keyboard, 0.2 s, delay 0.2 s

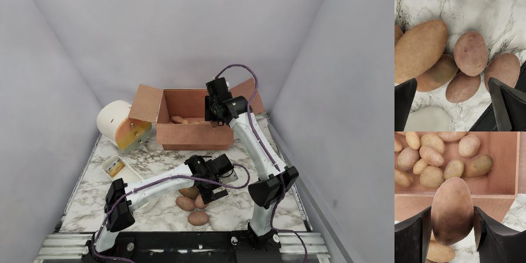R 78 533 508, -3 67 74, 100 2 1, 49. L 30 719 252, 23 96 17, 34 8 -94, 91. Camera 851, 0 78 62, 100 0 0

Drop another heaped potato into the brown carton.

R> x43 L> d3 f3 s3 e1
